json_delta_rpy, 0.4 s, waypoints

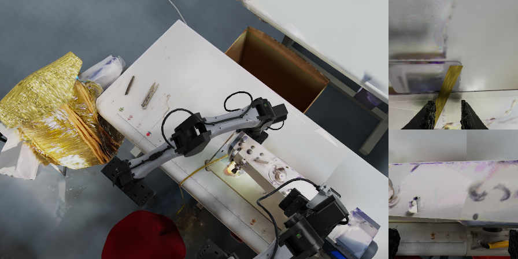R 270 -275 307, 47 -1 -88, -2 -100 0, 94. L 396 -16 16, -19 -10 -98, 3 -100 9, 24. Camera -8 -98 1341, 23 20 -95, 65 -76 0

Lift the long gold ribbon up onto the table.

{"left": {"position": {"x": 1.4, "y": 3.9, "z": -8.0}, "rotation": {"roll": 2.2, "pitch": 0.1, "yaw": 0.0}, "grip": 0.00}}
